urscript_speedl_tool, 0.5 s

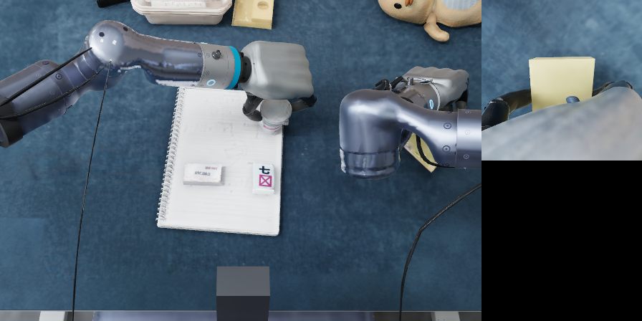R 276 644 402, 0 100 0, 73 0 69, 63, tips 15 77 129, 17 127 151, -9 77 97, -18 85 78, -40 99 85. L 61 645 425, 0 100 -1, 96 1 27, 44, tips -18 87 114, -4 126 140, 9 86 83, 29 82 78, 45 94 67. Camera 705, 1 89 46, 100 -1 0

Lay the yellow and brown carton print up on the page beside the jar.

speedl(in_tool([0.000, 0.000, 0.000, 0.00, 0.00, 0.00]), a=5) # right
rq_move(207) # right
set_thumb([0.000, 0.000, 0.000]) # right
set_index([0.000, 0.000, 0.000]) # right
set_middle([0.000, 0.000, 0.000]) # right
set_ring([0.000, 0.000, 0.000]) # right
set_little([0.000, 0.000, 0.000]) # right
speedl(in_tool([0.001, -0.003, 0.011, 0.00, 0.00, 0.00]), a=5) # left
rq_move(255) # left
set_thumb([0.000, 0.000, 0.000]) # left
set_index([0.000, 0.000, 0.000]) # left
set_middle([0.000, 0.000, 0.000]) # left
set_ring([0.000, 0.000, 0.000]) # left
set_little([0.000, 0.000, 0.000]) # left
